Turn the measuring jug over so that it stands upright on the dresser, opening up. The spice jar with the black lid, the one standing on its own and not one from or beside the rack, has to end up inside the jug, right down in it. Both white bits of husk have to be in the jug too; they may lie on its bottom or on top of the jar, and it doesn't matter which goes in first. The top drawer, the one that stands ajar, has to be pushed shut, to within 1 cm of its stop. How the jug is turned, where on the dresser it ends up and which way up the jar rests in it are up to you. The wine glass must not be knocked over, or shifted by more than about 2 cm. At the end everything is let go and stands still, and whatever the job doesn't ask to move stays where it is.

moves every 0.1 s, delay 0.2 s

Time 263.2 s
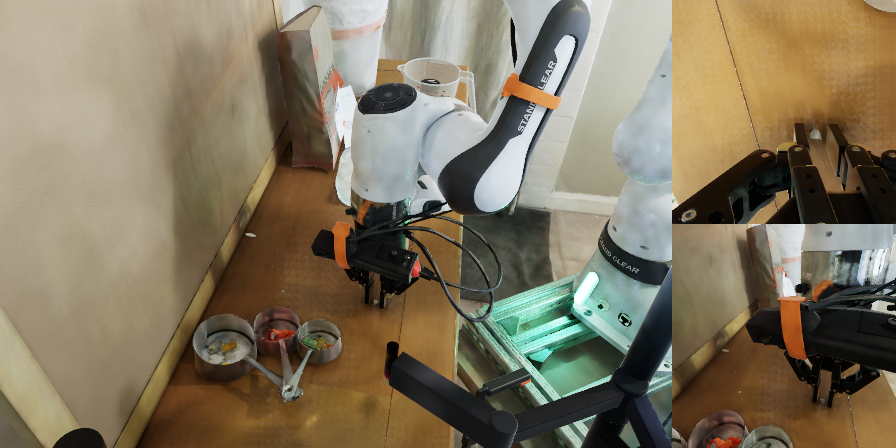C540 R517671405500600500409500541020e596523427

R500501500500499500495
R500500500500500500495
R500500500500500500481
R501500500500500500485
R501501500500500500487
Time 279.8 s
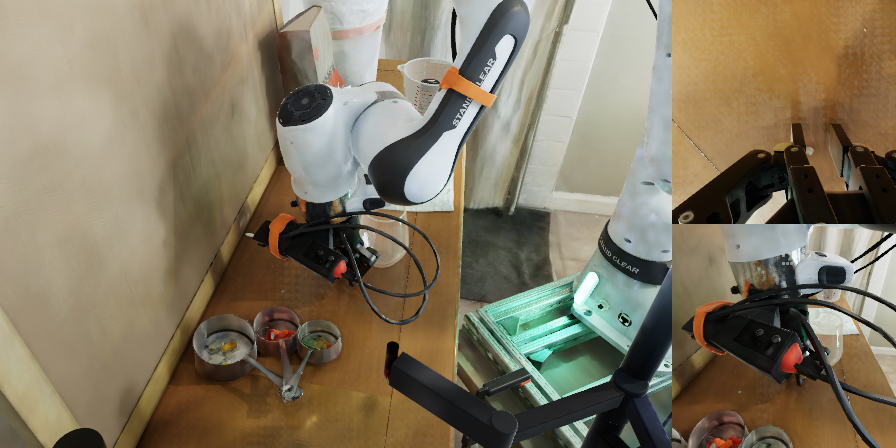C540 R507669416515598516421502561024e585528427

R505500505
R504501506e506497496
R504501507
R503501505
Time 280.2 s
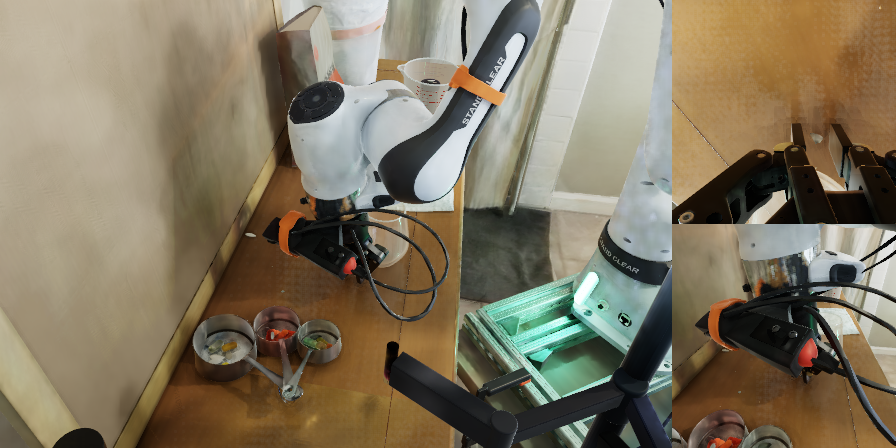C540 R510669418515598516421502561024e587526426

hold
hold
R498501497
R497501497
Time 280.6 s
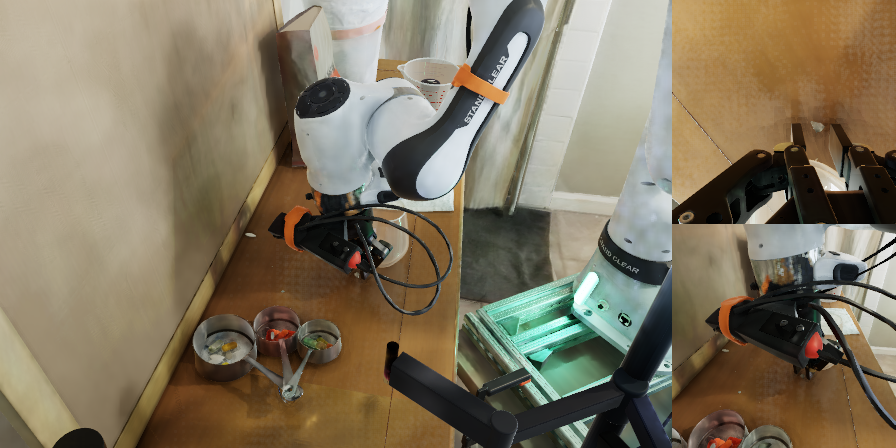C540 R511669420515598516421502562024e589526425

R498501498
hold
hold
hold
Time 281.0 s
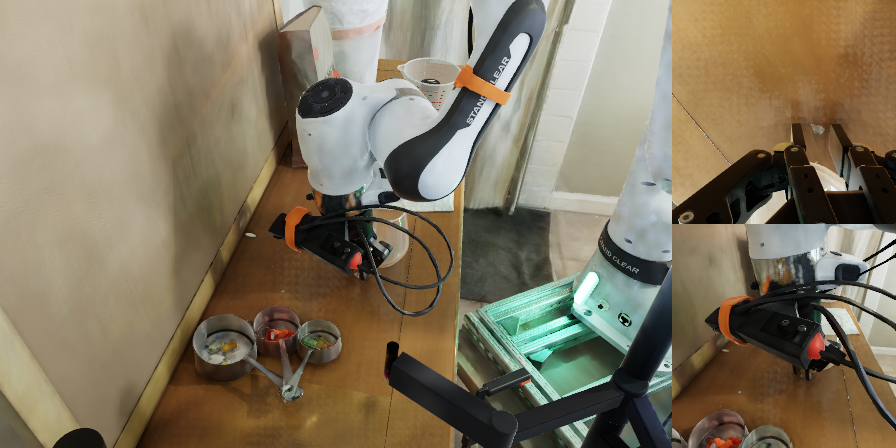C540 R511669419514598516421501561024e589526425

hold
R500501502
R500502503
R500504503
R500504502
R500505501
R499505501
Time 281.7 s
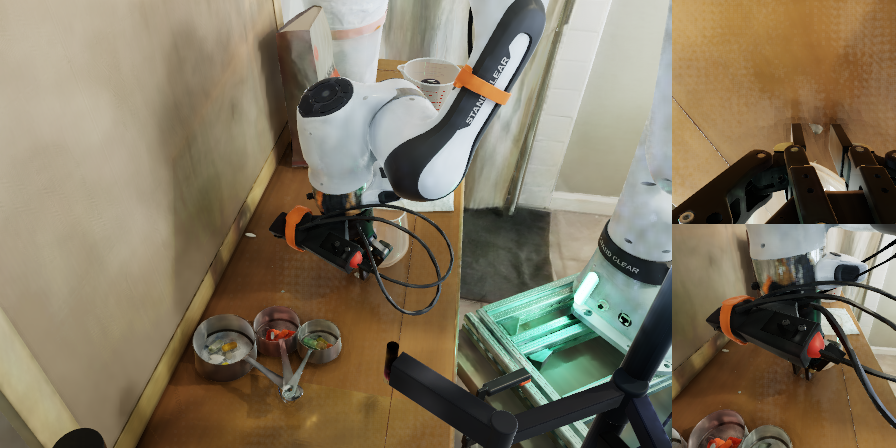C540 R511669420513598515421501561024e589526425

R499504501
R498504500
R498504500
R498504500
R498504500
R498504500
R498504500
R498503501
R498502501
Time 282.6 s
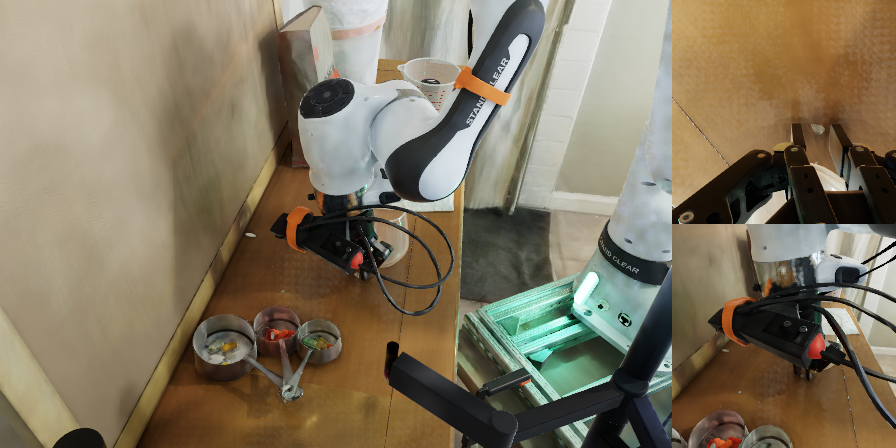C540 R511670420513598515421502561024e589526425

R498501501
R498501501
R498501500
hold
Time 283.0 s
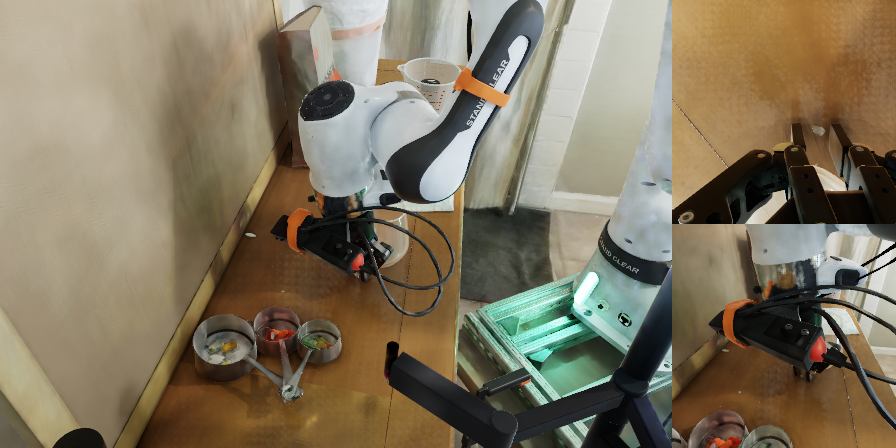C540 R511671420513598515420501560024e588526426

R499501500500501500489
R500501500500501500489
R500501500500501500491
hold
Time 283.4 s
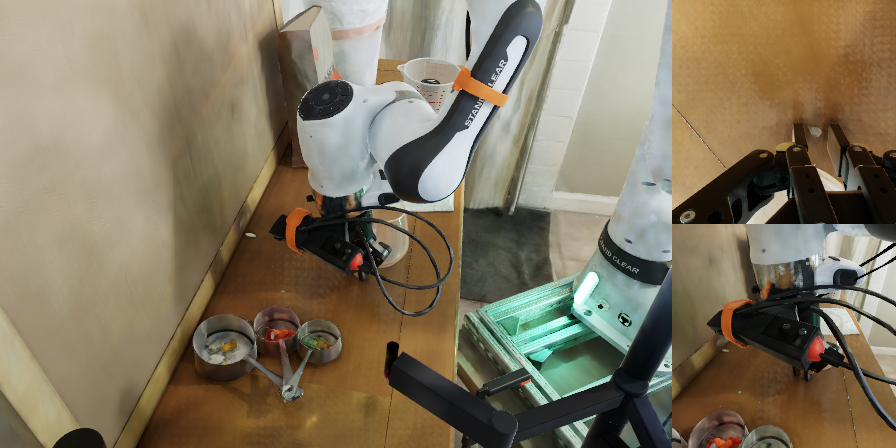C540 R511671420513598516420501560017e588526426

hold
hold
hold
hold
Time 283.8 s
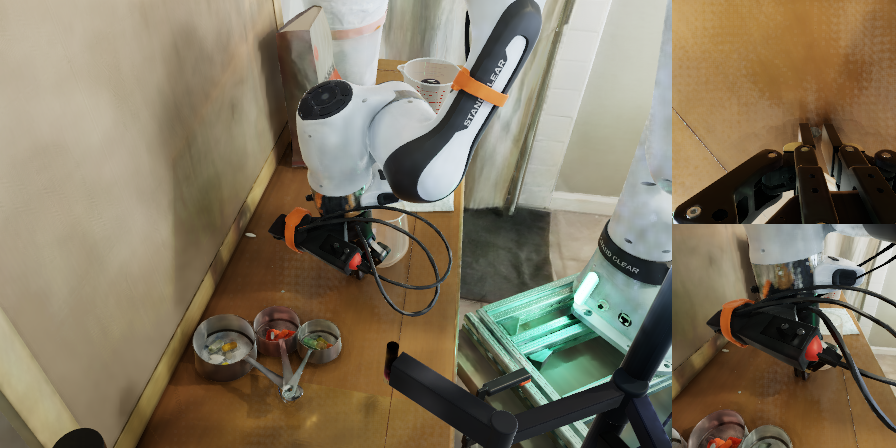C540 R511671420513598515421501561013e588526426

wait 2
R502501499500500500491
R502501499500500500491
R502501499500500500493
R502499499500500500495
R502499499500500500495
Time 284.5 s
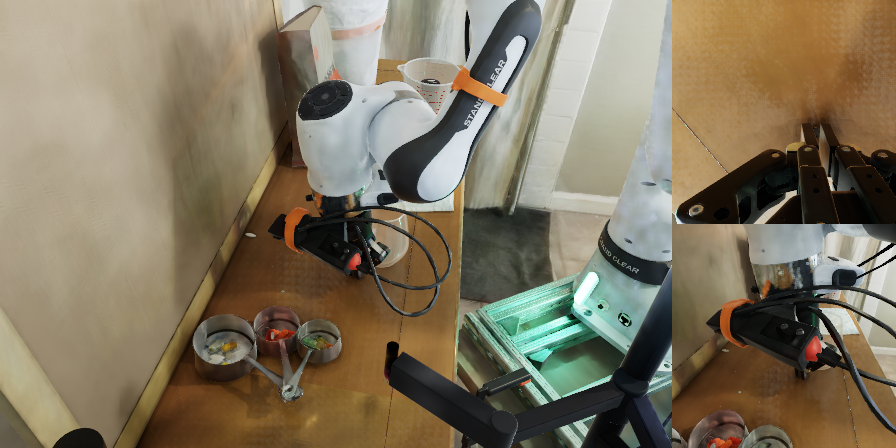C540 R511671420513598516421501561009e588526426

R502499499500500500495
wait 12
R499499498
R497499498
R490499496
R484499494
R479499492
R500500500
R500500500
R504500501
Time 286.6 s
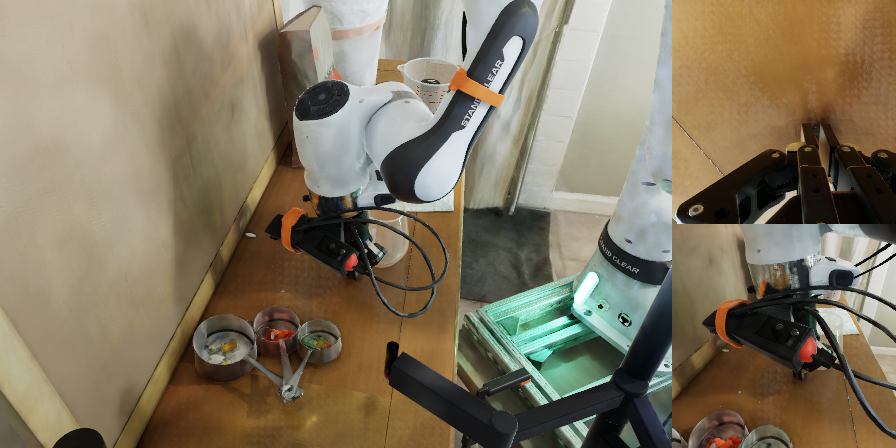C540 R509671420513598515421501561009e587527426

R504500501
R504499501
R504499501
R504498501
R504497501
R504497501
R504497501
R504497501
R504497501
R504497501
R504497501
R504497501
R503497501
R502497501
R500497501
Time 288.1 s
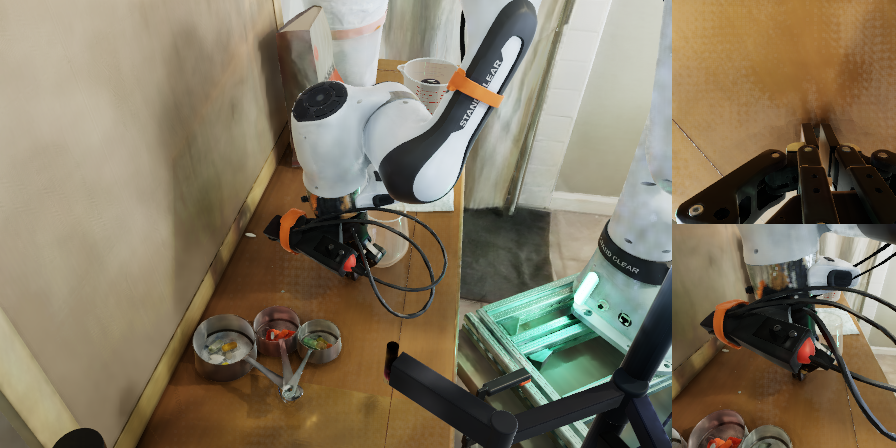C540 R509671420513598516421501561009e587527426

R499497501
R498497500
R497497500
R497497500
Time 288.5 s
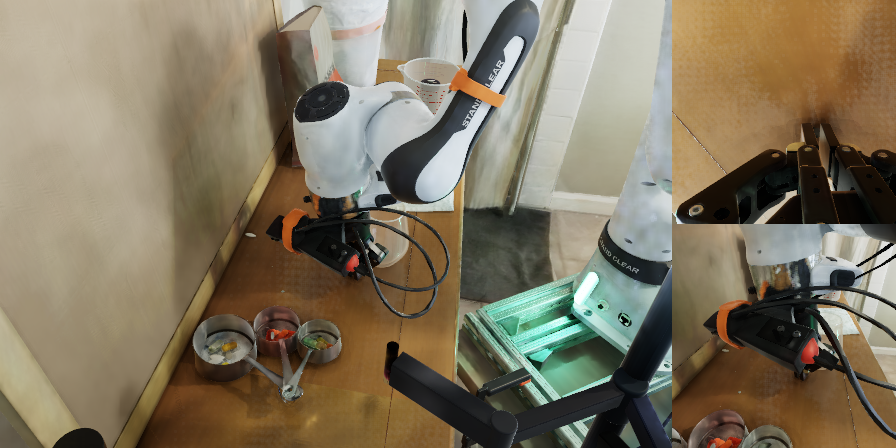C540 R510671420514598516421501561009e587526426

R497497500
R497498500
R497498500
R498499500
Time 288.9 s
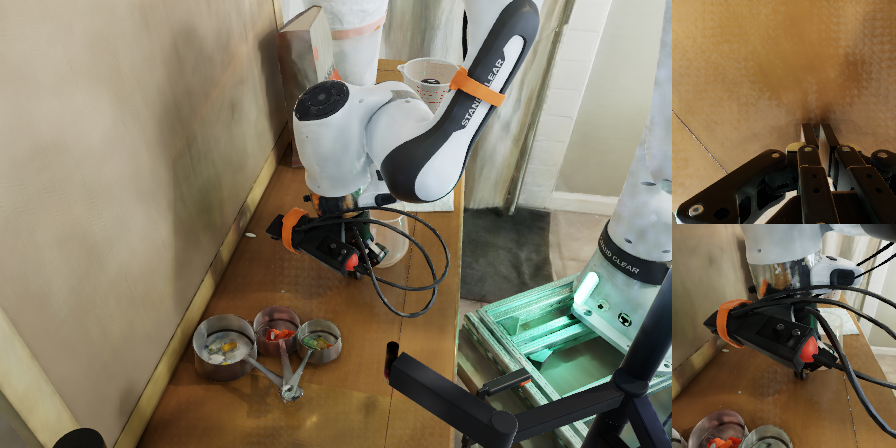C540 R510670420514598516421501562009e587526426

R498500500
hold
hold
hold
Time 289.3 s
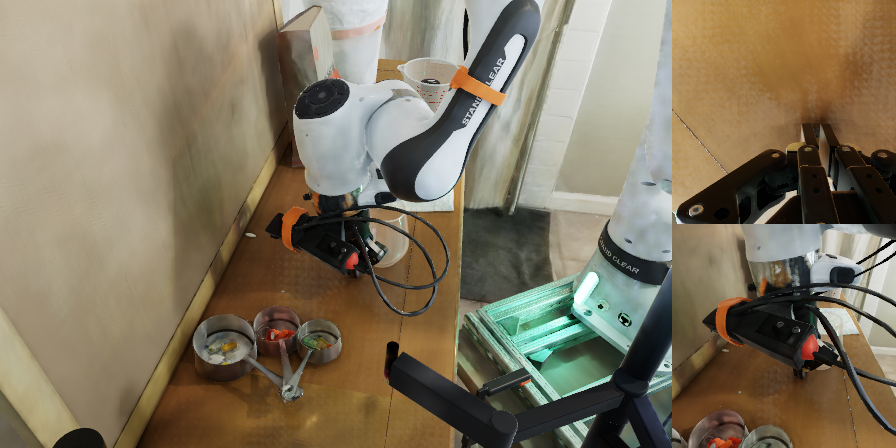C540 R510670420513598516421501561009e588526426

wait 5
R486500498500498501492
R474500497500496501492
R461500500500494501492
R453502503500492500492
R456505504500492499492
R460507515498491500492
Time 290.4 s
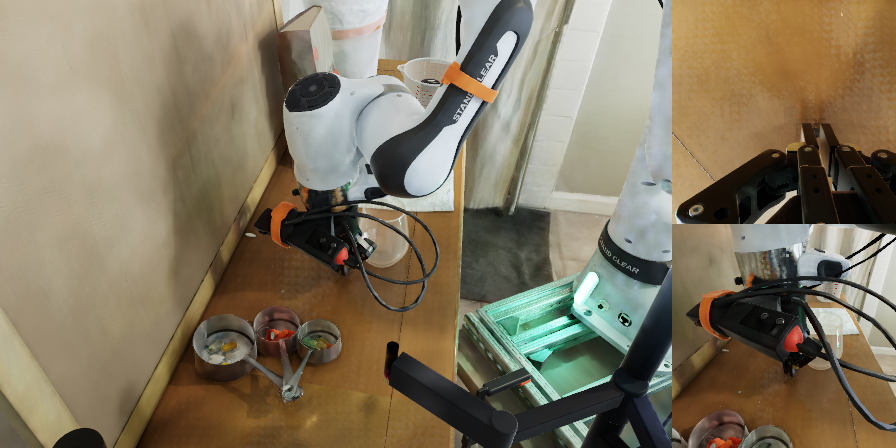C540 R503668420510598515419499558009e586527427

R464509526497491501492
R470508532497491501492
R479508540496491501492
R488508544496491502492
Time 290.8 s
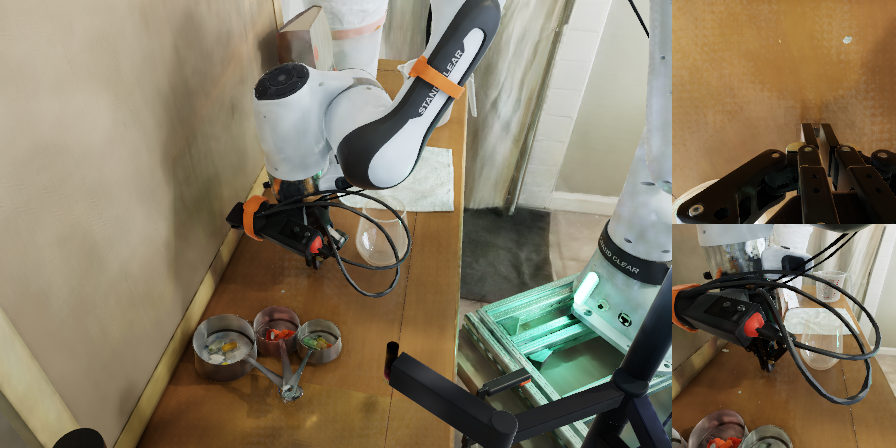C540 R492667424508599513414500552009e581530431

R494508541496491502492
R503507541497492502492
R510507538498493501492
R514507533499494501492
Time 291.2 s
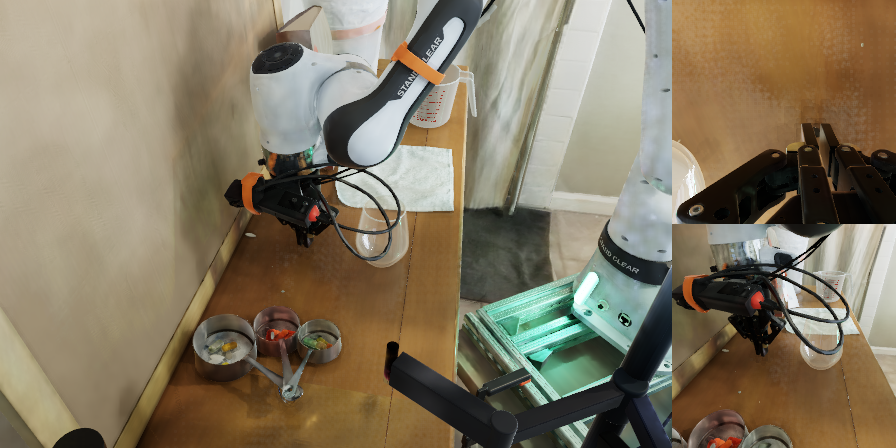C540 R489667438505599510410500544009e580532436

R514506522499496501492
R516504517
R517502514
R517501513
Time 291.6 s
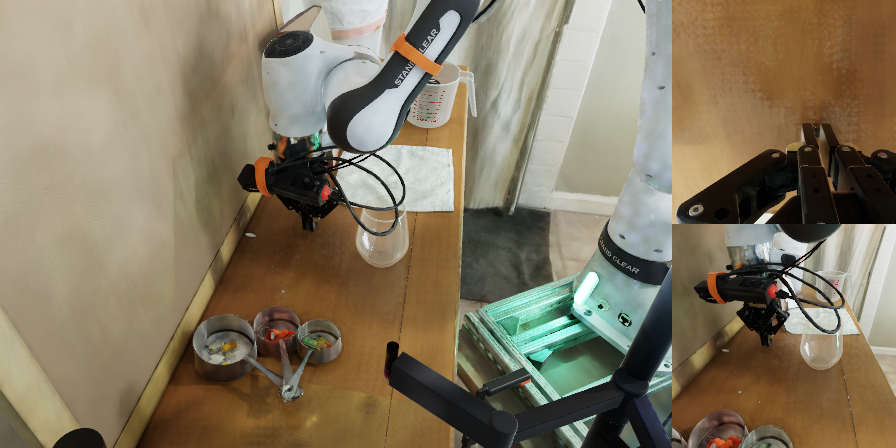C540 R491668448504599509408500539009e582532439

R517500513
R515499511
R514499509
R513500507
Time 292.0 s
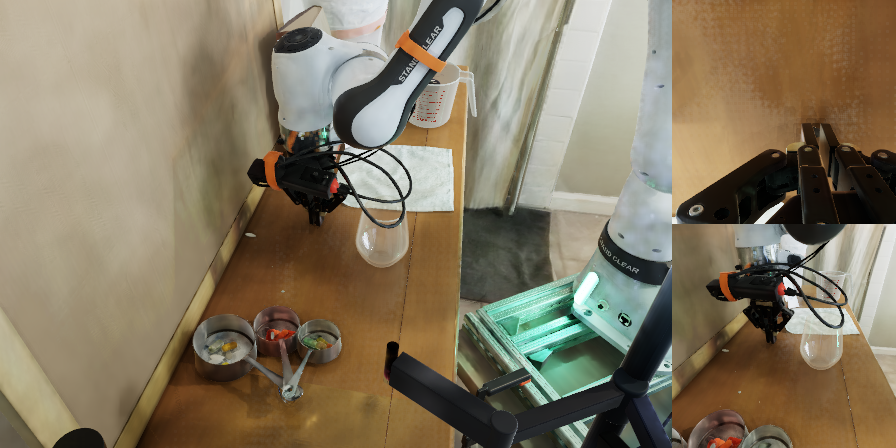C540 R493669452504600509408501538009e584531440

R513500507
R513500507
R512500506
R510500504
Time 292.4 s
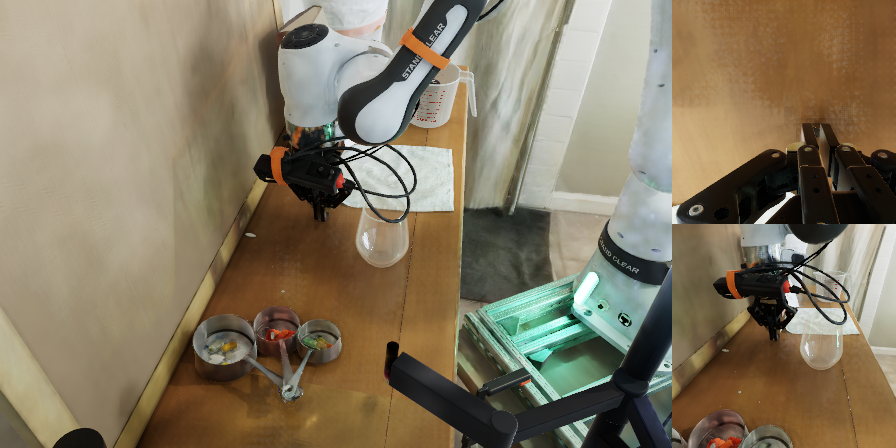C540 R495669455504600509408501538009e585531440

R508501501
R507501500
R506501499
R506500499
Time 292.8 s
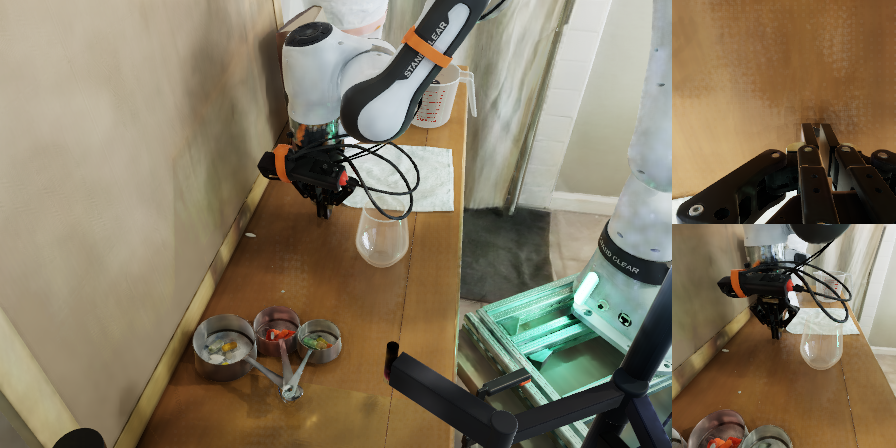C540 R497669456504600509408500538009e586530440

R504500499
R502499499
hold
hold
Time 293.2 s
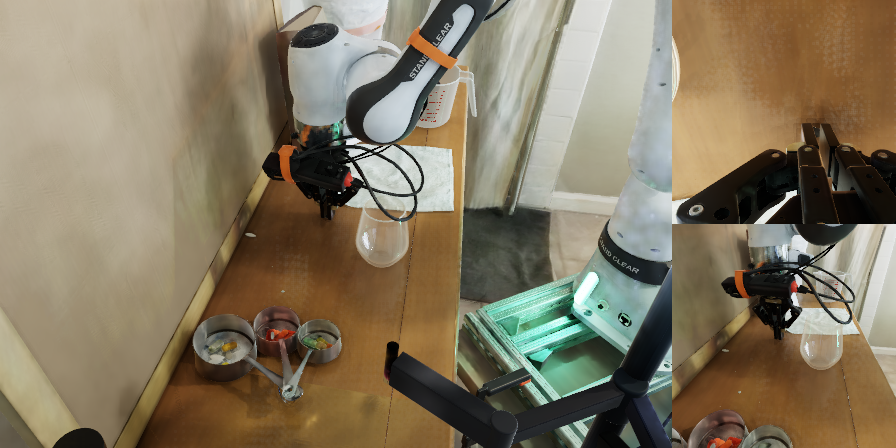C540 R498669456503600509408500538009e587529440

hold
hold
hold
hold
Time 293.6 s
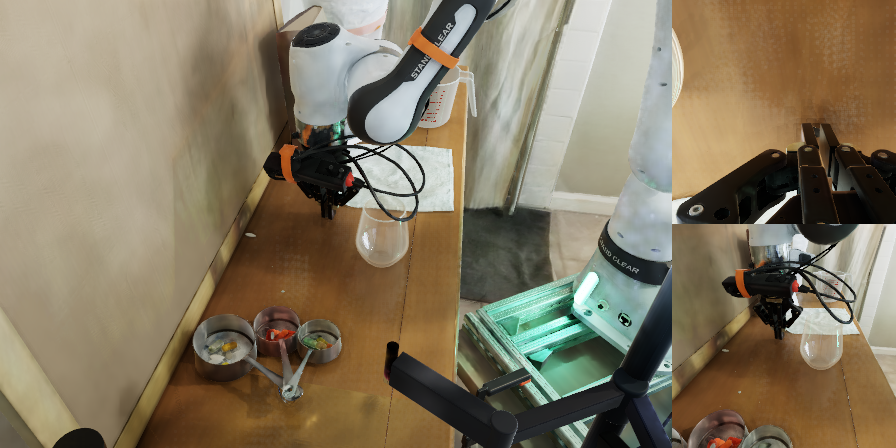C540 R498668456503600509408499538009e587529439

hold
R509494509
R520486517
R530479524
R529481521
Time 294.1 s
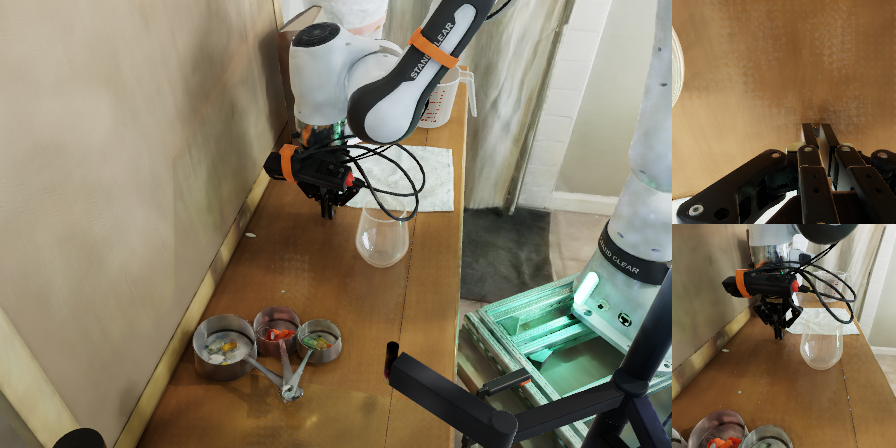C540 R499668457503600509408500538009e588529439

R532479523
R534478523
R537477526
R531481522
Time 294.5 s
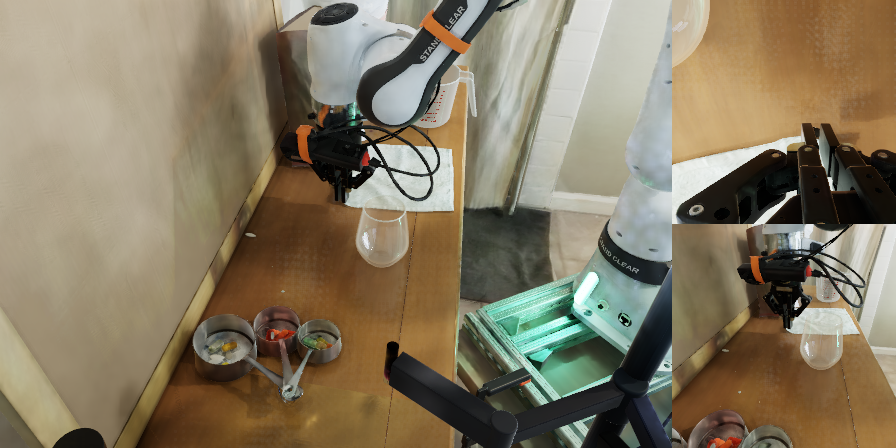C540 R505663463503600508408499538009e594525436

R532480524
R533480525
R536478529
R530482523
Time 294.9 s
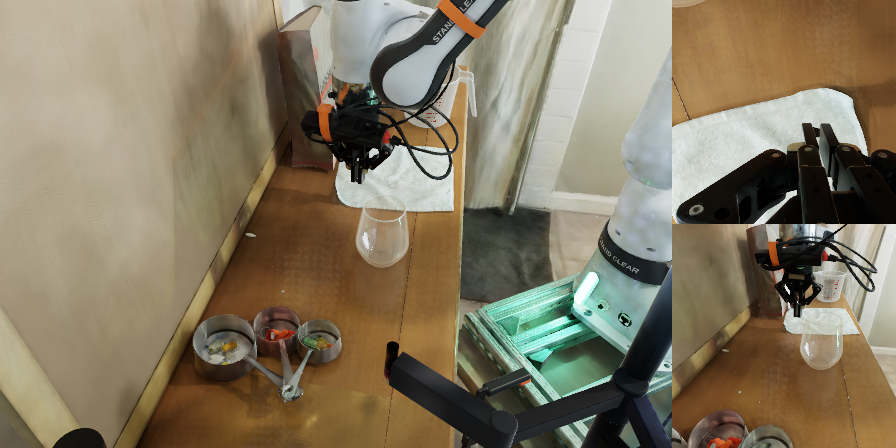C540 R513657470502600509408498538009e600522431

R530481525
R530481526
R533479530500499497492
R528483524
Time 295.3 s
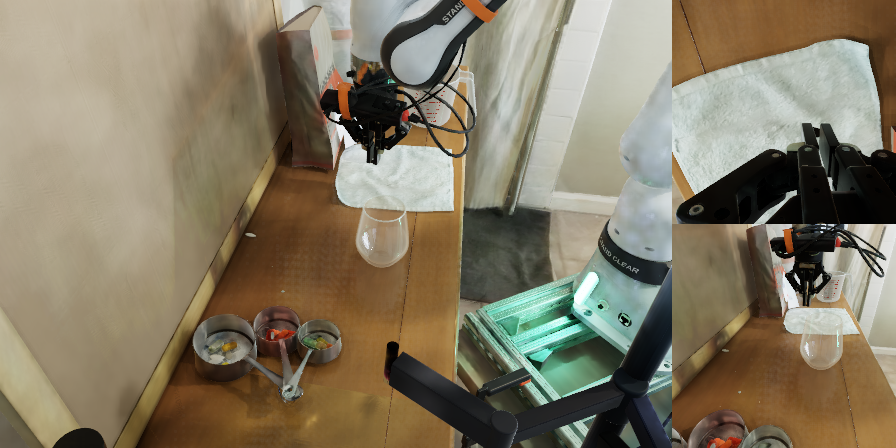C540 R520652478501600509408498538009e606520427

R527483526
R527483527
R530481532
R525485526
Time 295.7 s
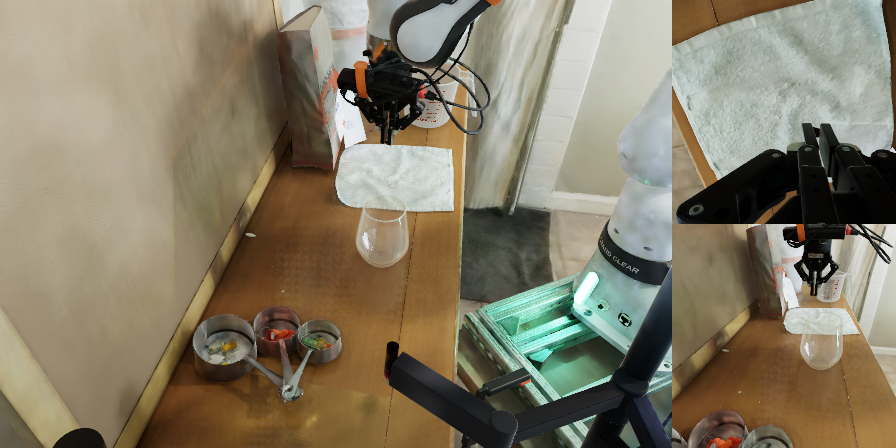C540 R527647486501600510408498538009e610519425

R524484528
R522484530
R524482536
R519485530
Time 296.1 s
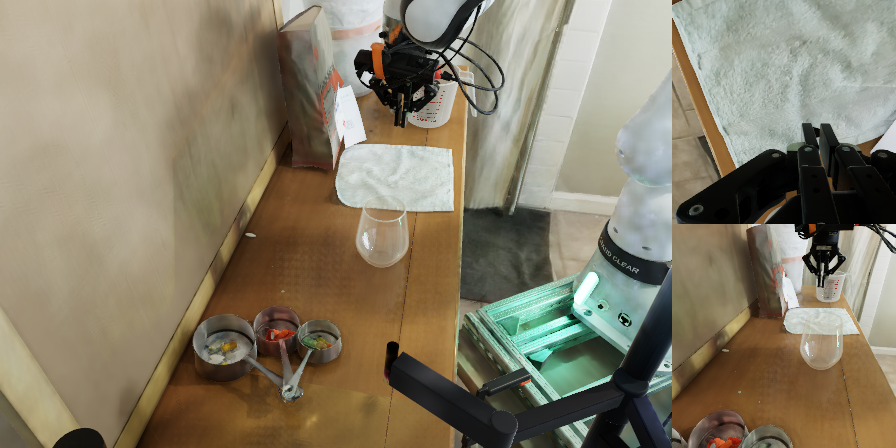C540 R534642495501599510407498538009e613519423

R519485532
R518486534
R520484539499500497492
R516488532499500497492
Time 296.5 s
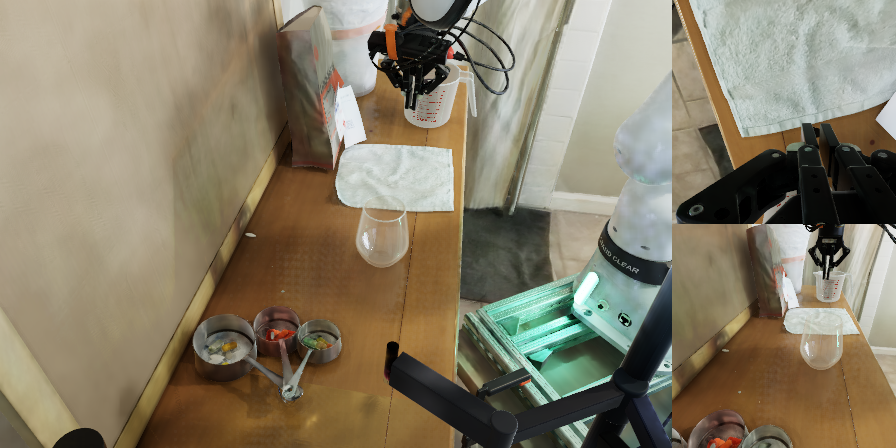C540 R539638504501599510407497538009e614519423

R516490535498500497492
R516492538498500497492
R517492545498499497492
R514496538498500497492
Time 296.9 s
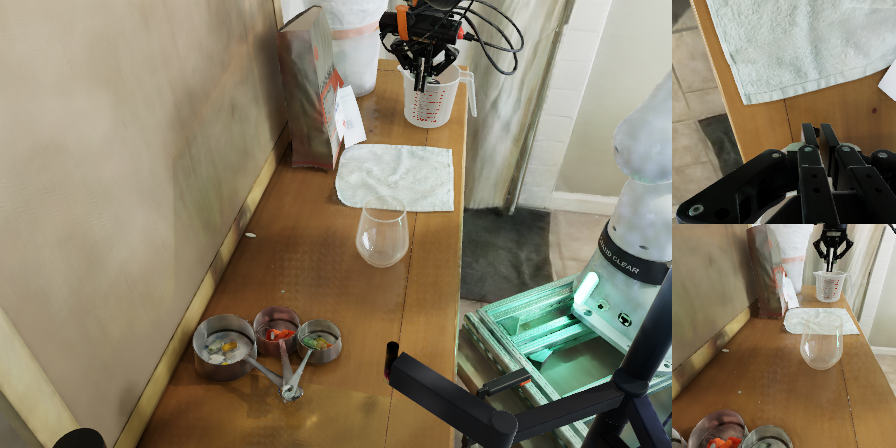C540 R544633513501599511408496538009e615519425

R513499540498500496492
R512501542498500496492
R513501548498499496492
R512502541498499496492
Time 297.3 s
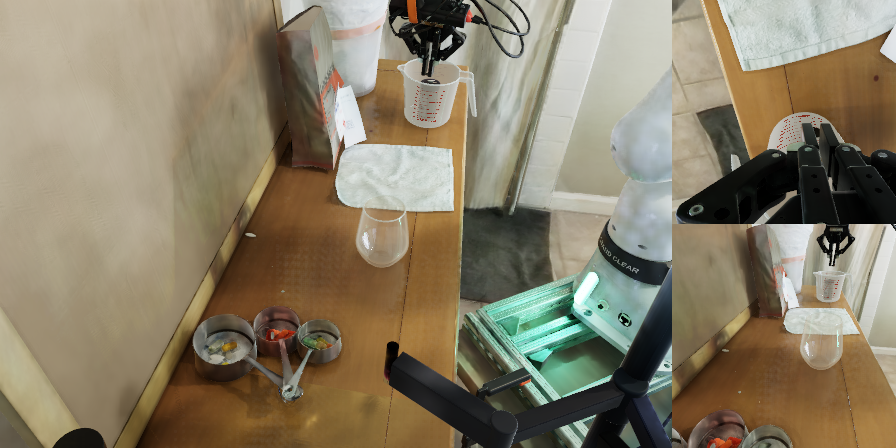C540 R548630523500599511408496538009e614519428

R512509543498499495492
R511515545498499495492
R511519548498499495492
R510518541498500495492
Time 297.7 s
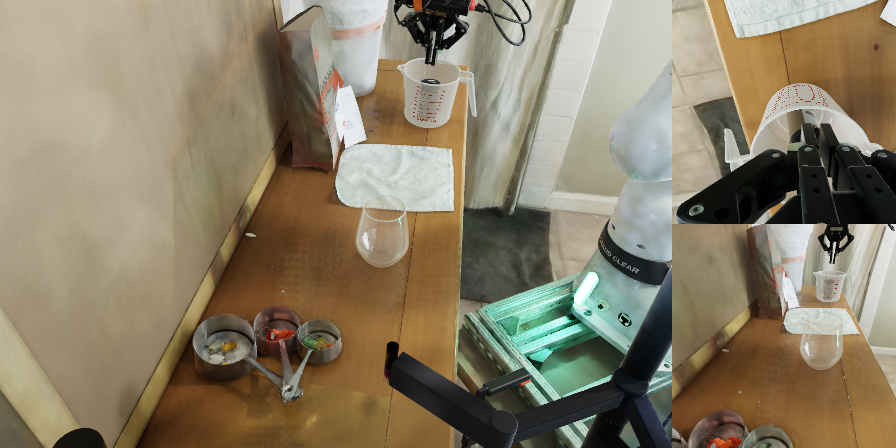C540 R551629534500599511408495538009e612520434

R508524534498500496492
R506528526498499496492
R504529521499499496492
R503527518500499496492
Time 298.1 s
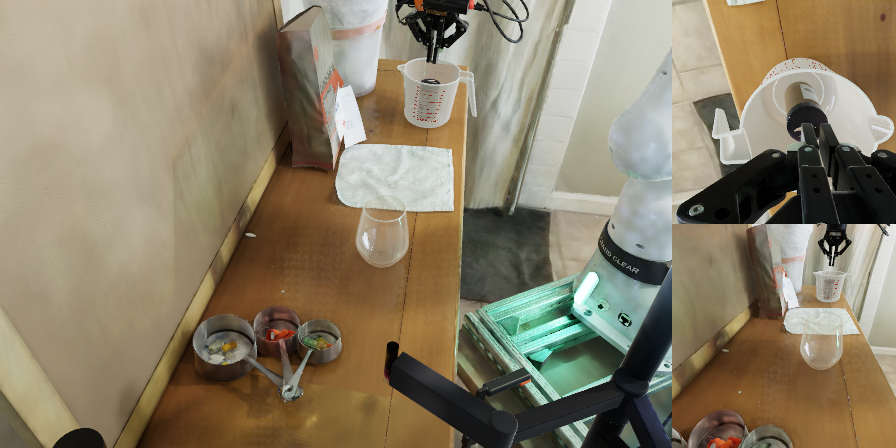C540 R553633543500600510408497539009e610523442

R503524515500499497492
R504521513500499497492
R504519512501500497492
R504518511501499497492
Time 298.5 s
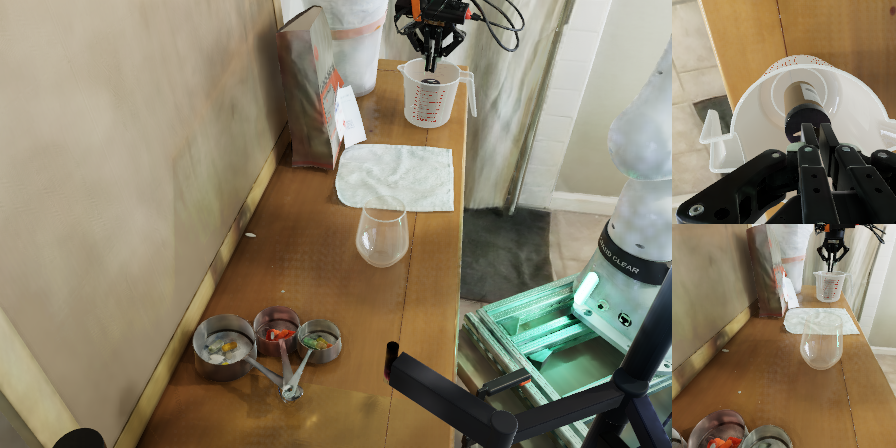C540 R553639545501600509408498538009e608525446

R504518510501499497492
R504518509500500497492
R505518508500500497492
R505515508
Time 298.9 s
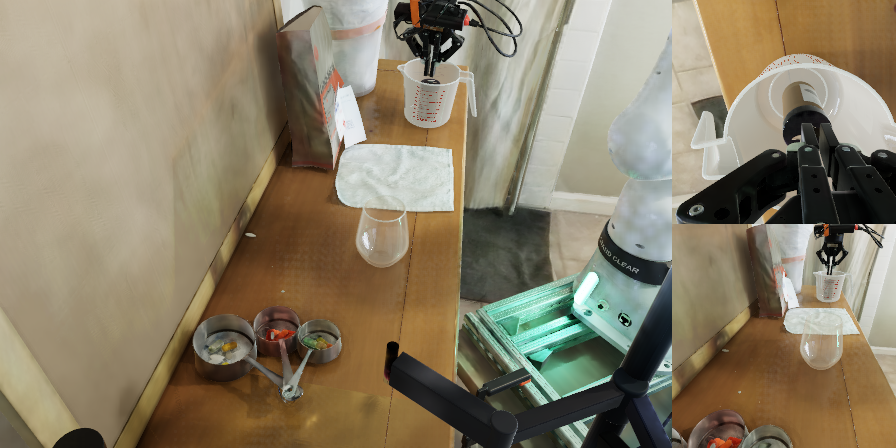C540 R553642546501600509407498538009e607525448

R505512508
R505510507
R505509507
R505508507
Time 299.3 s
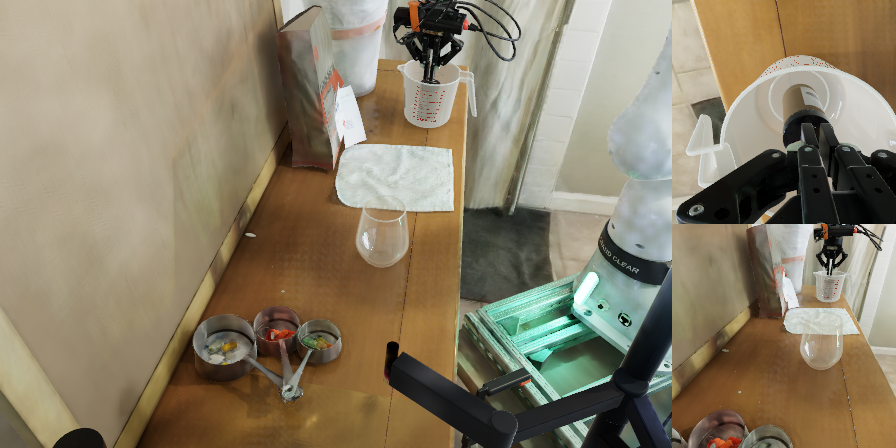C540 R553644546501600508407498538009e606526449

R504508507
R501506505
R498503503
R497500501
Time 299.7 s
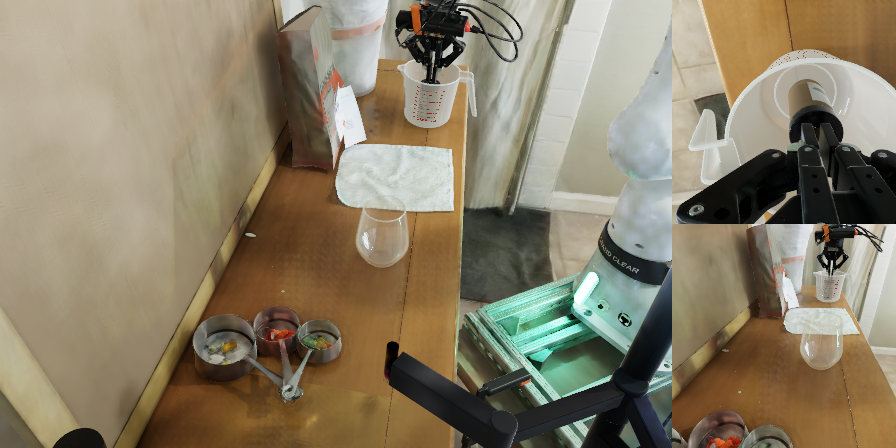C540 R555646547503600509407500537009e606526450

R497498500
R499498499
R501499499
R502499499
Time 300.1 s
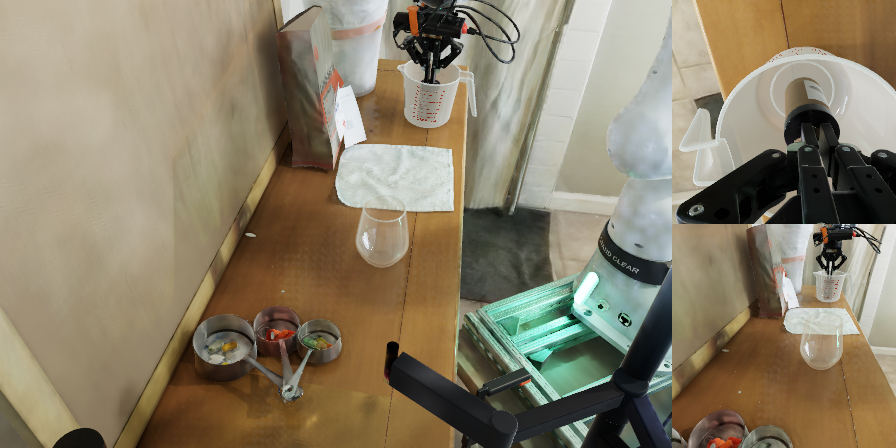C540 R554647548503600509407500538009e606527452

R502499498
R502499498
R501499498
R501499498
R501499498
R501499498
R501499498
R501499498
R501499498
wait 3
R500499499500500500514
R500499499500500500513
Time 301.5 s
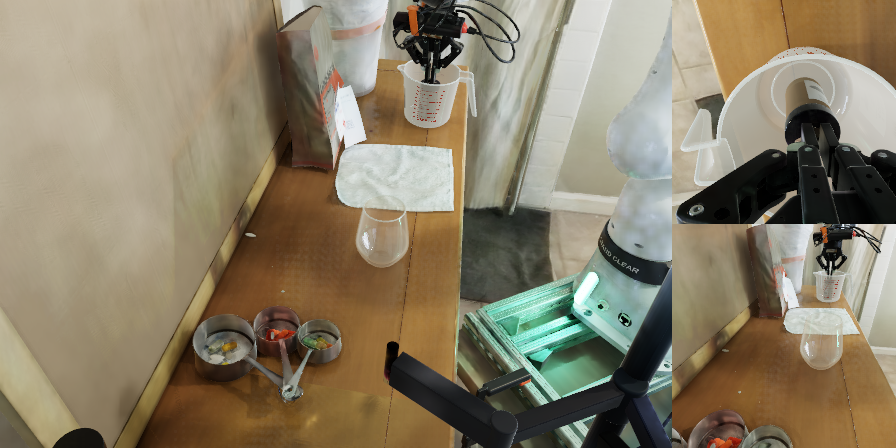C540 R554647548504600509408500538009e606527452

R500500499500500500512
hold
hold
hold
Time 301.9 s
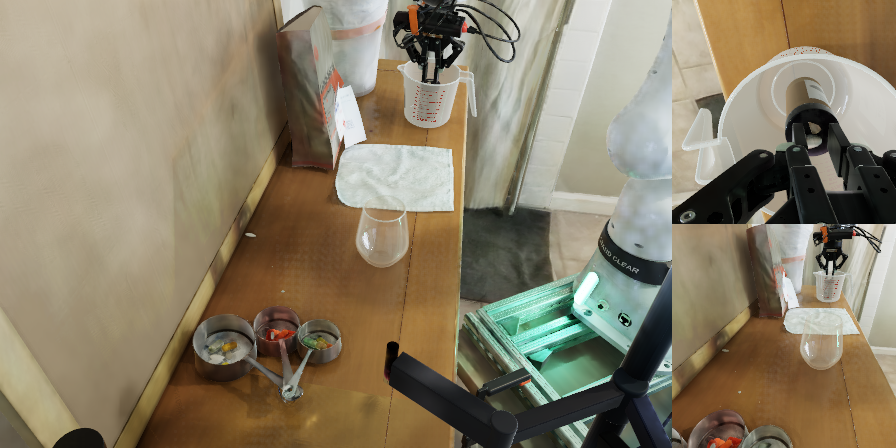C540 R554646548504600509408500538021e606527451

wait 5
R500488500500500500505
R500476500500500500505
R502457500500500500521
R504441500501500501517
R512433499500499501517
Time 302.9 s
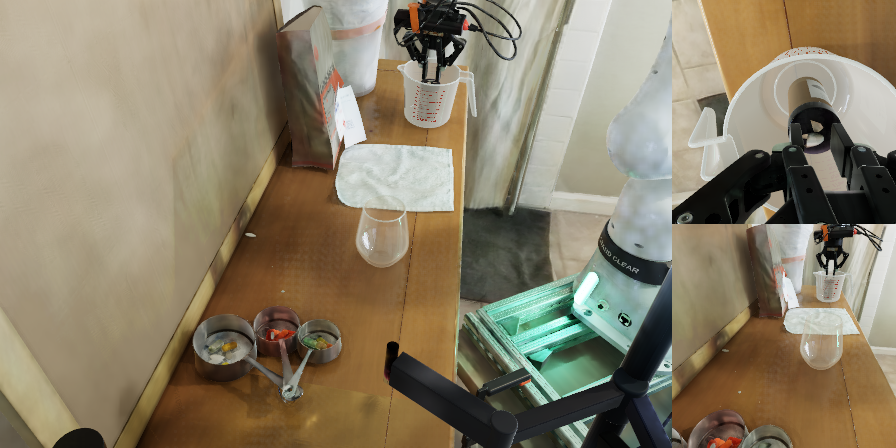C540 R555644548504600509408501538027e607526450

R520432497500499501508
R517453497
R511474500499498502500
R504492501498498503500
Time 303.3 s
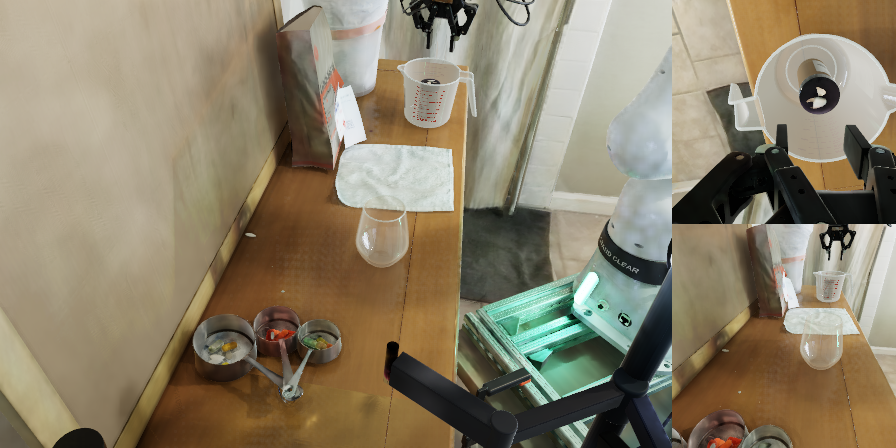C540 R559626547506599510408501539045e610523442

R500503502498498503500
R499506502498498502500
R499505503498498502500
R498503504498498502500
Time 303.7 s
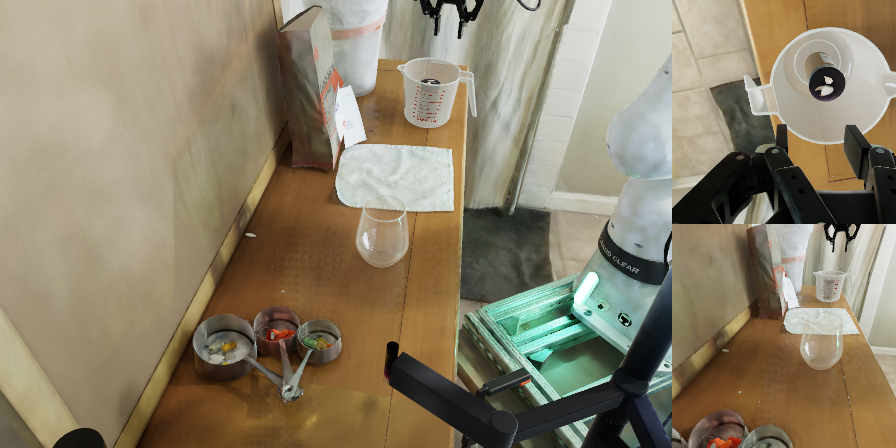C540 R561620546506599511408501539045e612521438

R498502505
R498501505
R497499505
R497499504
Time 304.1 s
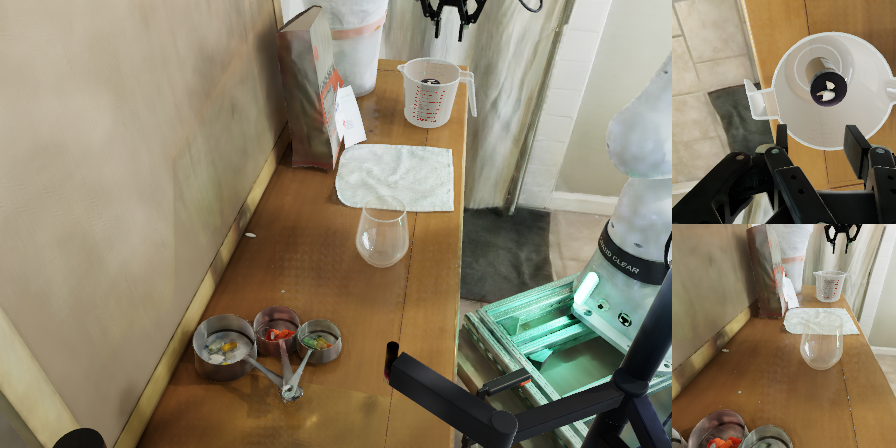C540 R561622546504600509407501538045e612521439

R497499503
R498499502
hold
hold
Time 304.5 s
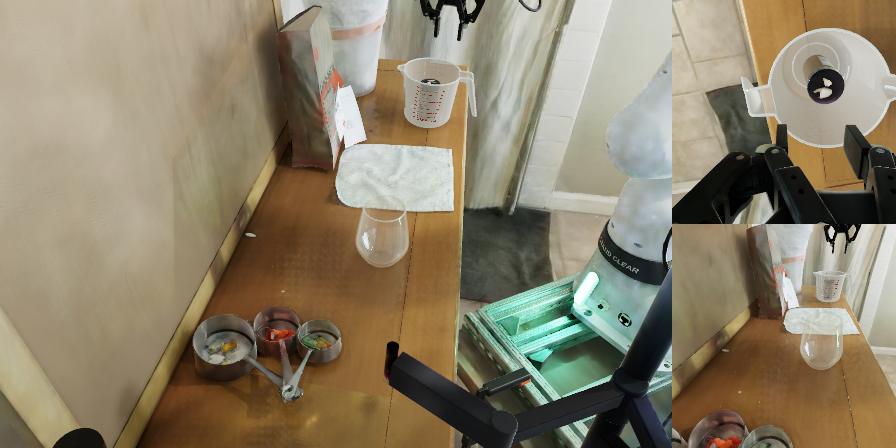C540 R561621547504600509407500537045e612522440

hold
hold
hold
hold
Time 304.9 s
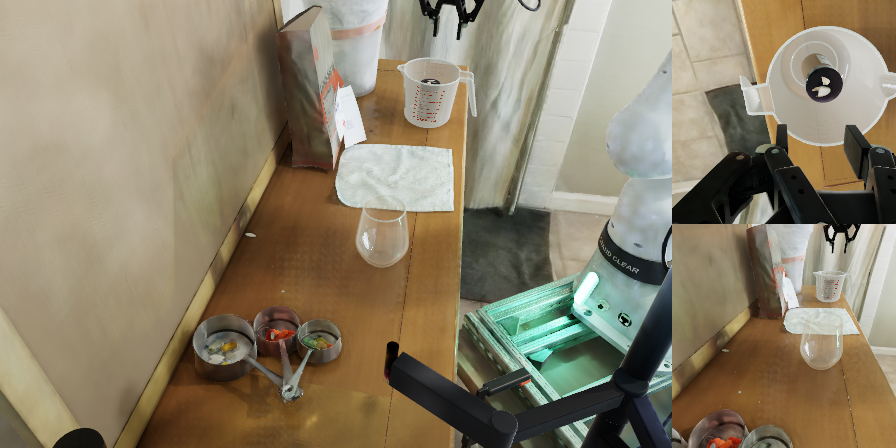C540 R561621547504600509407500537045e612522440

hold
hold
hold
hold
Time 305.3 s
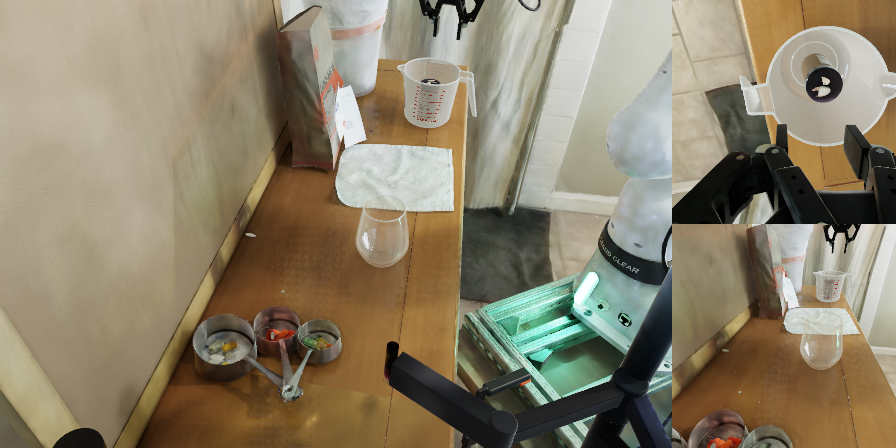C540 R561621547504600509407500537045e612522440

hold
hold
hold
hold
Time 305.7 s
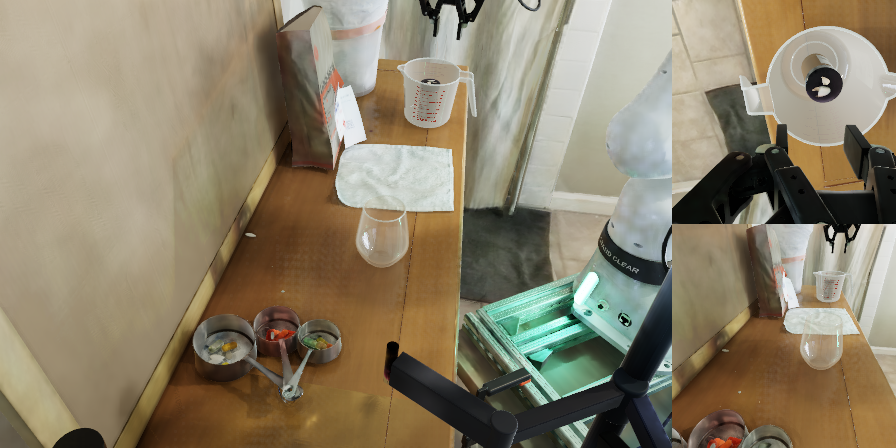C540 R561621547504600509407500537045e612522440

hold
hold
hold
hold
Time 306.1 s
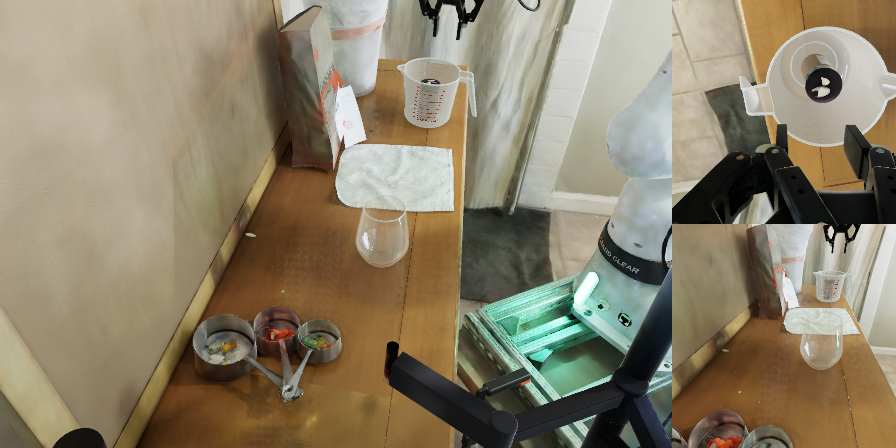C540 R561621547504600509407500537045e612522440

done
